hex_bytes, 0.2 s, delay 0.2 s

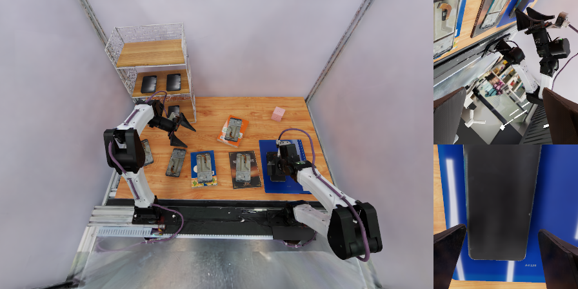R 306 821 332, 6 87 50, 100 -7 0, 83. L -139 675 440, 83 54 -9, 51 -71 48, 84. Camera 864, -1 86 51, 100 1 0

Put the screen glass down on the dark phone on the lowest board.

7F88008038057F87FE000800800800800800800002
